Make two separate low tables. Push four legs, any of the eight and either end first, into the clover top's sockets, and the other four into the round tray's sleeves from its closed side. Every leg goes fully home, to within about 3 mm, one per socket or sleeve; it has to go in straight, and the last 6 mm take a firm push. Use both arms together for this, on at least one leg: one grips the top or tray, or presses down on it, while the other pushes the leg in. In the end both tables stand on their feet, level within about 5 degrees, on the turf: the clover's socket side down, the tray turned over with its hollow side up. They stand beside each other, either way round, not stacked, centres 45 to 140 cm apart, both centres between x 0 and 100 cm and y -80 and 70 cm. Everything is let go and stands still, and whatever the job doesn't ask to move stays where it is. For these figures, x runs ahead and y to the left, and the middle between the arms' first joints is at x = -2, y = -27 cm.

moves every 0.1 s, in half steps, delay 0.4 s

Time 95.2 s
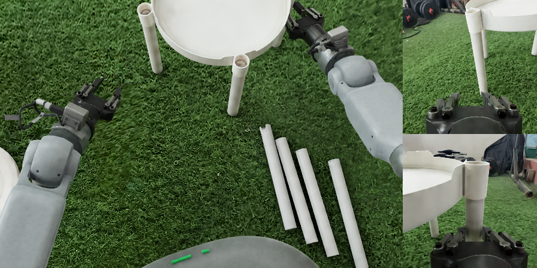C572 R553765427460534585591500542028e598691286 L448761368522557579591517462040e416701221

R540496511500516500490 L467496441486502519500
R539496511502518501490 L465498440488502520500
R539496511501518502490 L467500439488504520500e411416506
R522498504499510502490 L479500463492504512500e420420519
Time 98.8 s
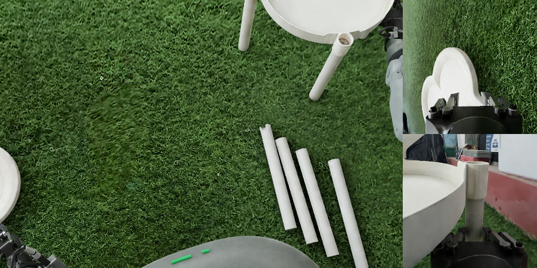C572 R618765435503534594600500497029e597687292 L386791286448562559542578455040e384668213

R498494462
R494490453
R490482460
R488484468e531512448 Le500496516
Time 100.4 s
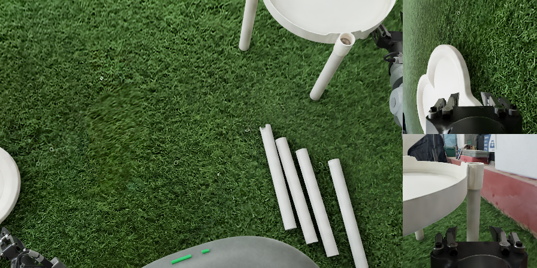C572 R617763418503534594600501496060e614691269 L385796286447562559542579455040e386671221

hold
hold
hold
hold
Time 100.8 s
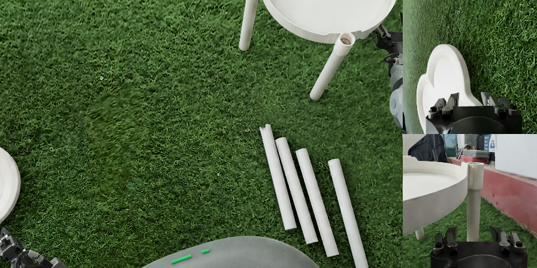C572 R617763418503534594600501496060e614691268 L385796285447562558542579455040e386671221

L488512505
L478524511499500502500
L464532517
L460538518
L455530519
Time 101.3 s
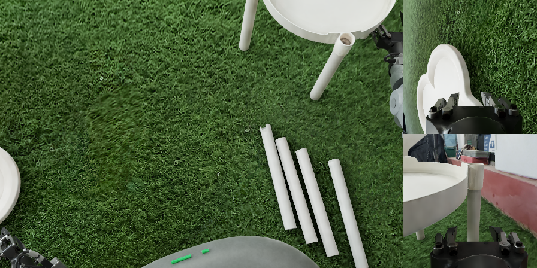C572 R617763418503534594600501496060e614691268 L385797286447562558542579455040e386671221

L458518517
L474506511
L478502511
L480504513
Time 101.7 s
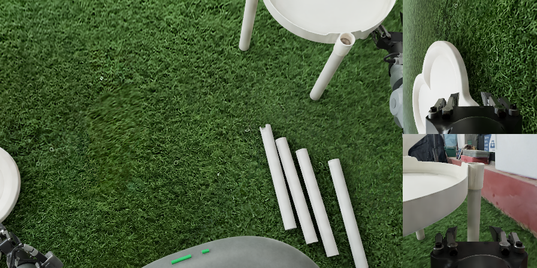C572 R617763418503534594600501497060e614691268 L379803289447562558542579455040e388674224

L475502514
L485502508
L488500505
L486500506
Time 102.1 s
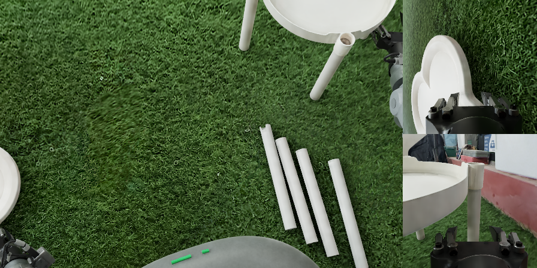C572 R617763418503534594600501497060e614691268 L374805292447562558542579455040e389675225

L483500508e501496513
L481500507e501496513
L483500510
L486500506
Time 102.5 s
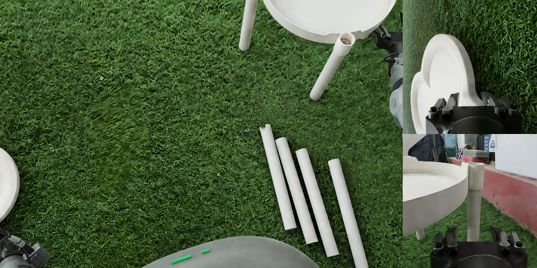C572 R617763418503534594600501497060e614691268 L371806294447562558542579455040e389674226

L491498502499500502460
L496498501500500500460
L498500499500500500466
L498500499500500500468
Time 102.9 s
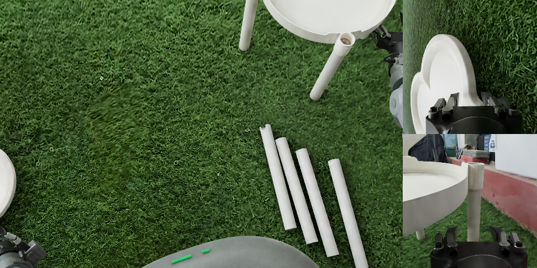C572 R617763418503534594600501497060e614691268 L369806295447562558542579455040e389674228

L498500499498500499468
L498500499500500500468
hold
hold
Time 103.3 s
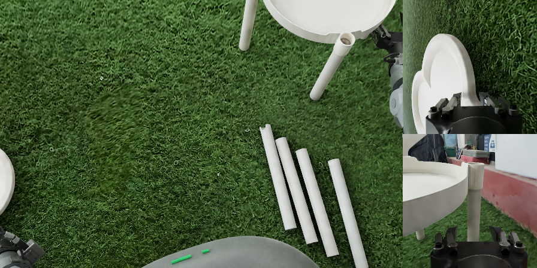C572 R617763418503534594600501497060e614691268 L368806295447561558542579455032e389674228

hold
hold
R496502493497496495484 L502480501502500499490
R492504485494492490484 L504458499507500496490
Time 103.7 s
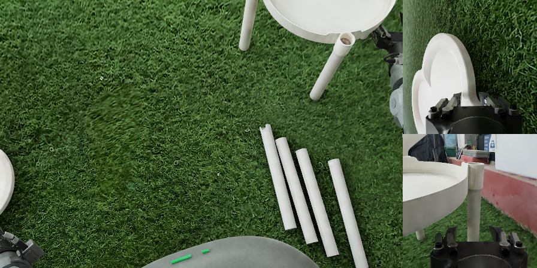C572 R617763418503534594600501497060e614691268 L368806295447561558541579455032e389674228

R487506480494488484488 L502438501510500494490
R482506476493484481500 L504428501512500493471
R486506482493488488500 L505448504510500494473
R488502482493488488500 L509450505510498494474
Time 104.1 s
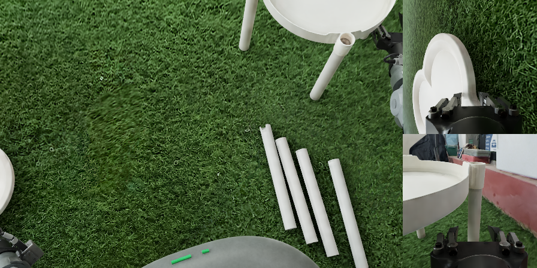C572 R617763417502535593600499498051e615691268 L368803295447561559542579456030e388672227

R484506477492484483500 L510436509512496493475
R483508472492484483500 L507428510512496493475
R482508474492484483500 L511426513512498493490e481462457
R480506474491482481500 L512424516515496492490e483464456
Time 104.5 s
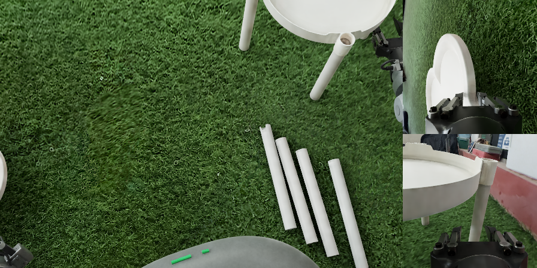C572 R614764413498540592599489507044e620688265 L368792295449559563545580461025e382664221

R483506472491482481500 L511426513515494492478
R488504482494490490500 L512456510508498494479
R488506482494490490500 L509452513507498496479
R482508476492484485500 L508434515510494494490
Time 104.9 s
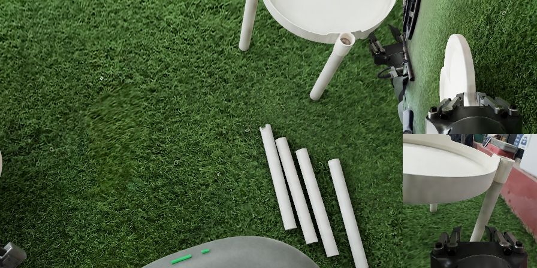C572 R611765408493546589596478519044e624684264 L369778296450556567549581469022e378656215

R483508472491482481500 L510422517512492495490
R490504485495490488500 L511450513507496496490
R488506482494490490500 L511452513507496496490
R484510475492486485500 L509436513508494494490
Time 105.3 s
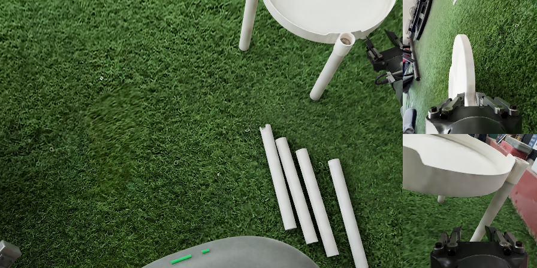C572 R609766404489551585591471529044e628680263 L371767298451554568554581475020e376651210

R483508472490482483500 L514422518510492493490
R486504482494488490500 L511450513507494496490
R490504483495490488500 L512450516505496495490
R486508477494486484500 L510436515505492491490
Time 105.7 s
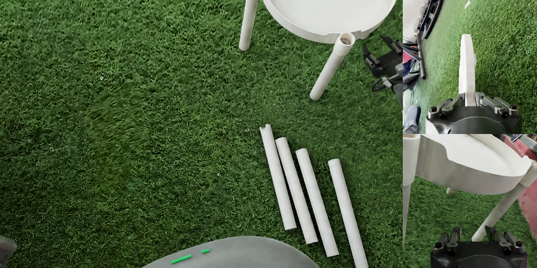C572 R606767400487556582585464538044e631676263 L373756300450552569557580481018e375645206

R480508474492484483500 L512418522507492490490
R488506482494490490500 L509444519506496493490
R488502484494488490500 L512448518503494490490
R486506477492484483500 L514438518500492484490
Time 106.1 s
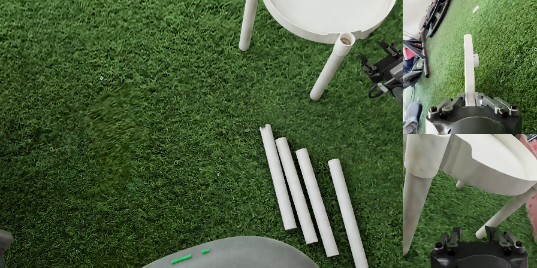C572 R604768396486562577577458548044e633673263 L375746301449553568562577487017e374641202

R482504476493484481500e506488502 L519416530505492481490
R477508471491482481500e506488502 L522418531504490478490
R476508466489480480500 L529424529501490473490
R482504476492484485500 L522438527503494480490
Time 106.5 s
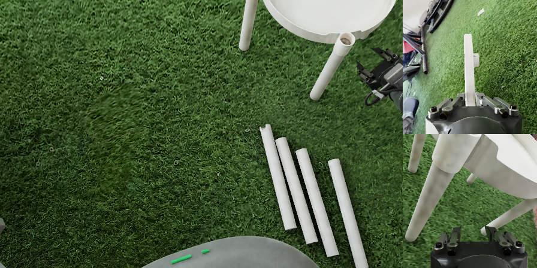C572 R601770391485567573568453557044e635669263 L378736303450557566569572490017e374636198

R480504474490482483500 L521440529505490481490
R479510465488476476500 L528440526502486471490
R482504476494484486500 L520450524505492483490
R482506474492486485500 L516452523507490483490
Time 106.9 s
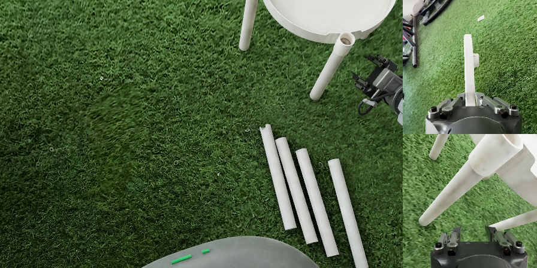C572 R598771386486574566553449568044e636666264 L383723308457565562581558495017e374631193

R481510466488480476500 L528458518503486474490
R469508462488474476500 L538446529506484471490
R470512458488474476500 L538450529508482471490
R473512457486474475500 L539462525509484469490
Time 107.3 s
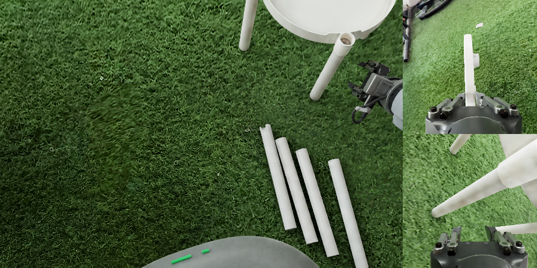C572 R595772380488580559538448577044e637663266 L388715311464572559590544502018e374630193

R471512456486472477500 L538468521509484469490
R470510458486470482500 L537478517511482470490
R473512455486468484500 L539484517510482472490
R473512455487466486500 L542494512511482470490
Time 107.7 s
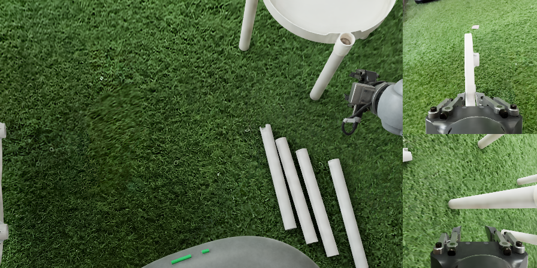C572 R590774372494586550514451586044e637661269 L397708315474578557596522515017e374630194

R473512455487466488500 L543498510512482470490
R473512457486466492500 L541508503512482470490
R474510459487464494500 L544516500511484470490
R478510461487464494500 L544526498512484470490
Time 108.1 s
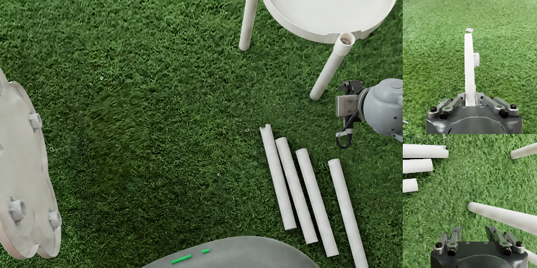C572 R585776364496591540488460591044e636660273 L405705318484579559596498528017e374630195

R478510459487464496500e498504499 L542532497514484471490
R476510460488464499500e498506501 L542542491514486471490
R473510463488466499500 L541548488515486469490
R475510464487466496500 L539556488515486469490
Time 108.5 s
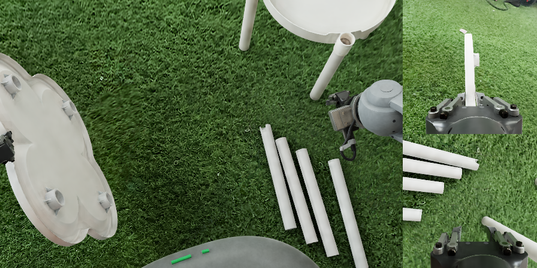C572 R579778355492595530463470588044e636658274 L414708319494576565588474539017e374630194

R473512461486466498500 L534562489516488471490
R482508476492480500500 L519540491509492484490
R487508480492482498500 L515542490508494486490
R483508470490472497500 L519550497517492478490
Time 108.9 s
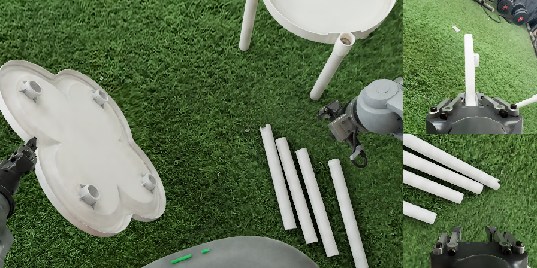C572 R575780347488598518441479578044e636658275 L423716318503568573575450543017e374631193

R482508476492478498500 L520552489509494482490e502534509
R484508477492480498500 L511556491508494486490e504538507
R482508474492476500500 L510554501516494481490
R482508474492476500500 L512566495514496481490
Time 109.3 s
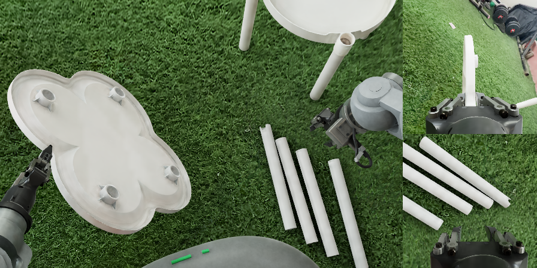C572 R571781341487599508427485567044e634660277 L428726317508559580564435542018e374634195

R484508475490478497500 L505572491511496484490
R482508474490478497500 L504572495510496486490
R480508474492476498500 L504574495510498486490
R488506484494486498500 L499544498506498493490
